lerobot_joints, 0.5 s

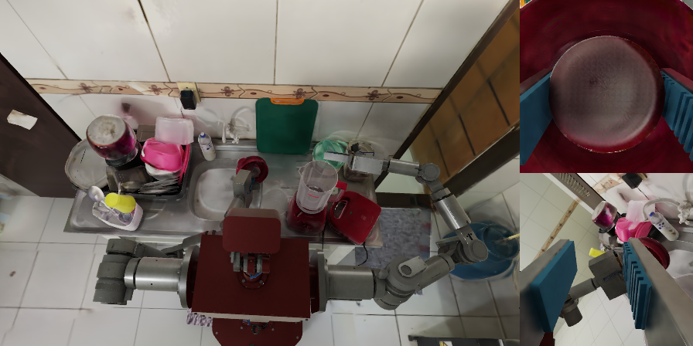R joints 164 -28 24 91 -31 51 -19, 402 -226 642, 28 94 -20, 60 -33 -73, 31. L joints -93 -100 165 -100 57 74 23, 458 36 398, 89 -24 -40, -42 -5 -91, 59. Camera -125 -25 1508, 46 2 -89, 4 -100 -1
{"right_j1.pos": 164.0, "right_j2.pos": -28.2, "right_j3.pos": 24.2, "right_j4.pos": 91.0, "right_j5.pos": -31.1, "right_j6.pos": 51.3, "right_j7.pos": -19.0, "right_grip.pos": 41, "left_j1.pos": -92.5, "left_j2.pos": -100.3, "left_j3.pos": 164.9, "left_j4.pos": -100.3, "left_j5.pos": 56.6, "left_j6.pos": 73.7, "left_j7.pos": 23.0, "left_grip.pos": 80}

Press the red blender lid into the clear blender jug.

{"right_j1.pos": 165.6, "right_j2.pos": -47.1, "right_j3.pos": 32.9, "right_j4.pos": 95.0, "right_j5.pos": -70.4, "right_j6.pos": 45.3, "right_j7.pos": 51.8, "right_grip.pos": 40, "left_j1.pos": -90.7, "left_j2.pos": -103.8, "left_j3.pos": 165.4, "left_j4.pos": -90.9, "left_j5.pos": 85.3, "left_j6.pos": 74.7, "left_j7.pos": 50.5, "left_grip.pos": 25}
